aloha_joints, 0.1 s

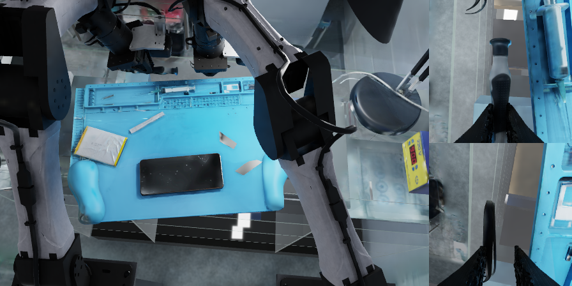R joints 30 152 140 -72 4 113, 461 30 18, 11 0 -99, -99 -13 -11, 28. L joints 1 134 103 -59 25 88, 446 166 20, 1 -42 -91, -100 -4 1, 13. Camera 1 0 702, 38 1 -93, 8 -100 2
[0.016, 2.334, 1.801, -1.025, 0.434, 1.534, 0.14, 0.527, 2.656, 2.445, -1.260, 0.062, 1.964, 0.30]

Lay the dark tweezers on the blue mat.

[0.016, 2.334, 1.801, -1.026, 0.434, 1.534, 0.00, 0.523, 2.674, 2.453, -1.228, 0.057, 1.961, 0.30]
